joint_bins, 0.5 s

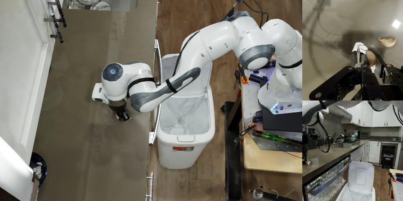R joints 15 37 3 -79 -2 117 -21, 693 225 16, 0 0 -100, -65 76 0, 18. Camera 525 849 1403, 3 -45 -89, -100 -8 1

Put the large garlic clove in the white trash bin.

127 87 129 91 130 124 127 0
